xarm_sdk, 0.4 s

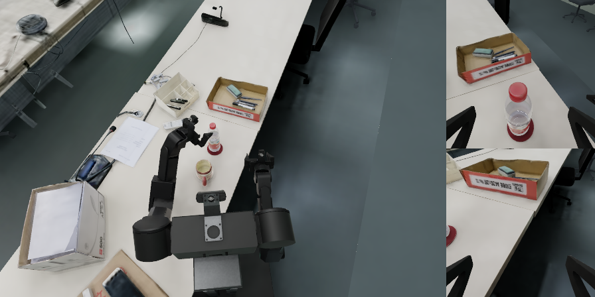R 449 -227 113, 93 1 -36, -1 -100 -3, 99. L 528 33 271, 60 -69 -40, -75 -66 0, 99. Camera -199 -34 1324, 50 -2 -87, -6 -100 -2
right.set_servo_cartesian([449.3, -227.0, 113.4, -175.4, -68.9, -4.6])
right.set_gripper_position(845)
left.set_servo_cartesian([528.4, 32.8, 270.9, -179.9, -66.1, -49.1])
left.set_gripper_position(838)

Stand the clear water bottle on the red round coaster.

left.set_servo_cartesian([527.6, 36.8, 272.3, -179.9, -66.6, -48.6])
left.set_gripper_position(847)
